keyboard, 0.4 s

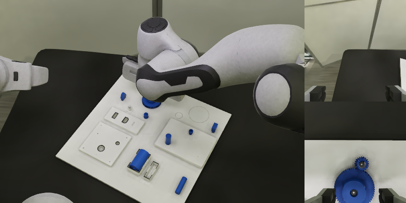R 4 911 736, 0 100 3, 88 1 -48, 53. L -359 746 678, 7 71 70, 100 0 -9, 76. Camera 955, 0 79 61, 100 0 0

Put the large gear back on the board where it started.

R> f11 L> z2
